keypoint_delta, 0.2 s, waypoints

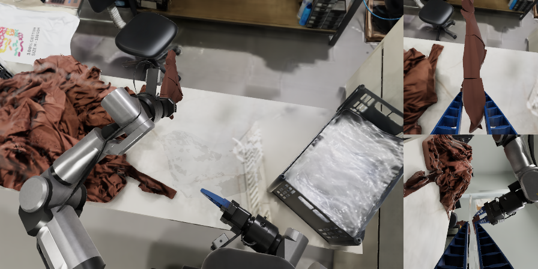R 10 804 166, -81 0 58, 0 -100 1, 11. L -124 784 448, 14 79 60, 99 -11 -9, 28. Camera 988, 0 92 40, 100 0 0

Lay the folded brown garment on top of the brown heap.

R500500500500488500500511500 L501500500472503504528496499
